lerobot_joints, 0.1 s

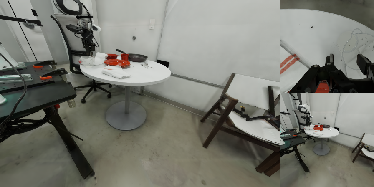R joints 9 13 0 -148 19 161 -15, 436 73 110, -1 13 -99, -10 99 13, 48. Camera 93 -708 257, 69 50 -52, 63 -77 11
{"j1.pos": 8.6, "j2.pos": 12.9, "j3.pos": -0.1, "j4.pos": -147.9, "j5.pos": 19.3, "j6.pos": 160.6, "j7.pos": -15.2, "grip.pos": 55}

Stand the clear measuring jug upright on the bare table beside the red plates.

{"j1.pos": 7.8, "j2.pos": 18.0, "j3.pos": 1.5, "j4.pos": -147.0, "j5.pos": 22.1, "j6.pos": 164.6, "j7.pos": -17.5, "grip.pos": 55}
